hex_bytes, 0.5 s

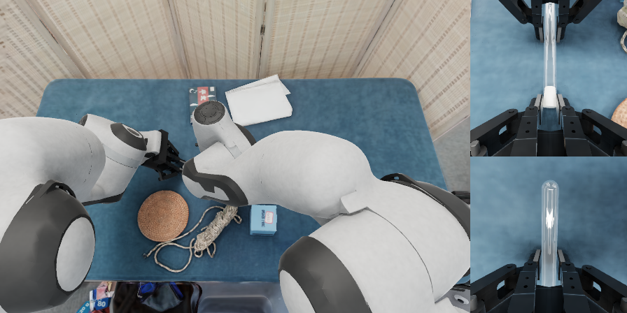R -56 837 321, 1 100 -1, 1 -1 -100, 19. L -178 832 320, 57 82 1, 2 0 -100, 18. Camera 858, -1 92 39, 100 1 0

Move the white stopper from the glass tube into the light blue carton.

7F17FE7668107FC7F58258277F97618018197FC826
